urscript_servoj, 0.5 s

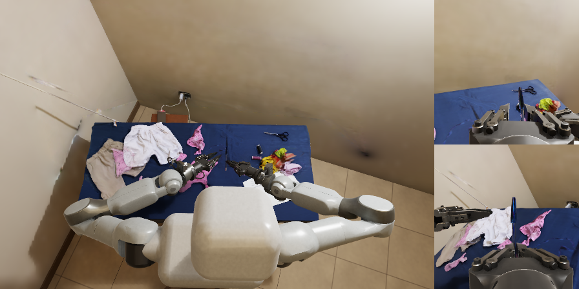R joints 9 14 -89 121 90 12 -7, 381 -65 182, 48 78 -40, 60 -62 -50, 6. L joints 37 -33 29 -130 -77 16 -26, 396 -15 242, 61 -67 -43, -56 -74 37, 27. Camera 23 0 1356, 36 -1 -93, 2 -100 2
servoj([0.1489, 0.2404, -1.5569, 2.1036, 1.5643, 0.2073, -0.1237]) # right
rq_move(237) # right
servoj([0.6455, -0.5723, 0.5081, -2.2668, -1.3425, 0.2791, -0.4510]) # left
rq_move(177) # left

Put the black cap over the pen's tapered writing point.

servoj([0.2537, 0.0540, -1.5078, 2.2271, 2.0676, -0.1961, 0.1854]) # right
rq_move(255) # right
servoj([0.7660, -0.2605, 0.3828, -2.3712, -1.4121, 0.1602, -0.2837]) # left
rq_move(176) # left
